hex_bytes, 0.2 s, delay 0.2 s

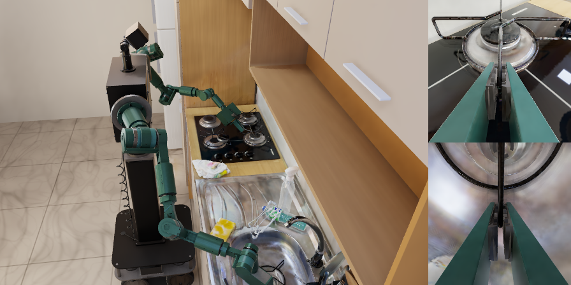R 164 1332 902, 12 98 12, 73 -1 -68, 6. L 169 1229 1941, 65 62 -44, -55 -1 -84, 6. Camera 1273, 0 56 83, 100 0 0

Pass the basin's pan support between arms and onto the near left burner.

800800800800800800FF180F8027FE8008097FFBE1
